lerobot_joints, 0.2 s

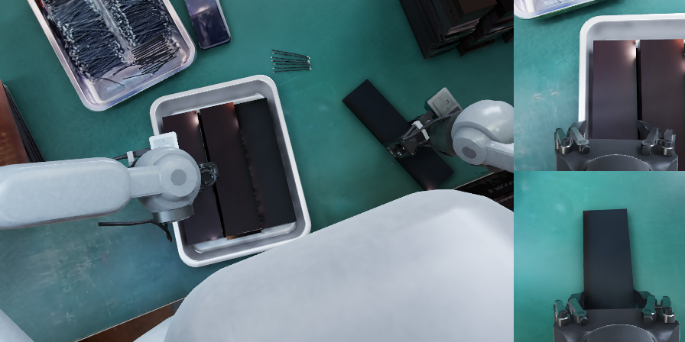R joints -155 14 75 122 74 -32 12, 247 -384 17, 27 9 -96, 33 -94 0, 72. L joints 149 63 -81 -120 -149 -5 -60, 316 57 70, 21 -3 -98, -14 -99 0, 77. Camera 119 -13 1048, 16 -6 -99, -36 -93 0
{"right_j1.pos": -155.0, "right_j2.pos": 13.7, "right_j3.pos": 75.3, "right_j4.pos": 122.5, "right_j5.pos": 74.3, "right_j6.pos": -32.3, "right_j7.pos": 12.0, "right_grip.pos": 80, "left_j1.pos": 149.2, "left_j2.pos": 63.1, "left_j3.pos": -81.5, "left_j4.pos": -119.7, "left_j5.pos": -149.3, "left_j6.pos": -5.1, "left_j7.pos": -59.9, "left_grip.pos": 86}

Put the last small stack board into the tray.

{"right_j1.pos": -155.0, "right_j2.pos": 19.2, "right_j3.pos": 81.9, "right_j4.pos": 126.6, "right_j5.pos": 73.5, "right_j6.pos": -39.2, "right_j7.pos": 9.3, "right_grip.pos": 64, "left_j1.pos": 143.5, "left_j2.pos": 56.9, "left_j3.pos": -81.8, "left_j4.pos": -124.4, "left_j5.pos": -150.4, "left_j6.pos": -0.7, "left_j7.pos": -60.2, "left_grip.pos": 84}
